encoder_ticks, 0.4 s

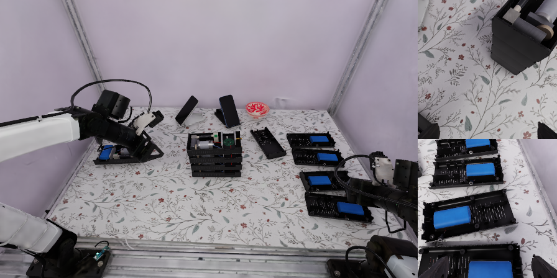R joints -8 23 20 -40 -1 0, 202 -426 110, 74 -10 -66, -13 -99 0, 81. L joints -22 79 57 -32 19 21, 308 212 161, 41 -51 -75, -78 -63 1, 93. Camera -186 2 643, 74 4 -67, 4 -100 -1
1956,2305,2279,1595,2040,2042,81,1795,2942,2702,1682,2262,2292,93

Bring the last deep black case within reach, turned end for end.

1956,2305,2279,1593,2040,2042,80,1783,2912,2669,1713,2086,2079,94
